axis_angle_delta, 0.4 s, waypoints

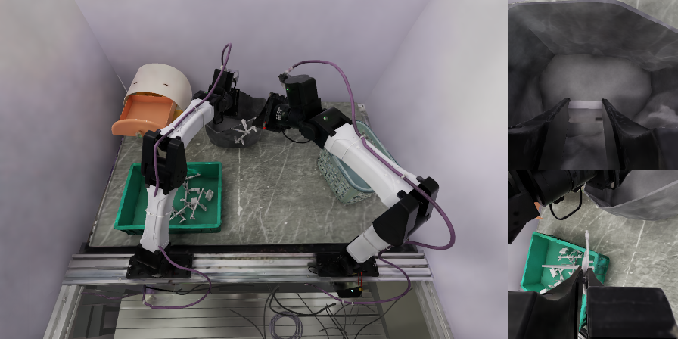R 370 0 304, 64 58 -50, 28 -78 -56, 5. L 569 96 152, 74 -17 -65, -20 -98 4, 36. Camera -125 37 852, 51 -4 -86, -1 -100 4

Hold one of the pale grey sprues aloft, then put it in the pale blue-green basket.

right position: -0.2 0.2 -0.5; rotation: 0.19 0.07 0.98 1.7; gripper: 0.0
left position: 1.5 0.2 1.0; rotation: 0.29 -0.88 0.37 4.8; gripper: 0.0
